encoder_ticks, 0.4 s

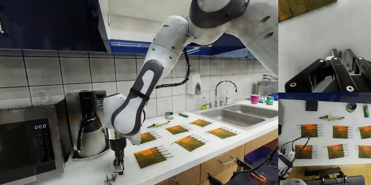R joints 31 34 12 -119 -13 149 -17, 413 397 14, -3 -2 -100, -92 38 2, 20. Camera -46 487 424, 91 -39 -13, -40 -91 -5
2406,2437,2181,700,1900,3745,1858,20

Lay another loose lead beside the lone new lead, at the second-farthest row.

2409,2437,2176,684,1884,3781,1866,20
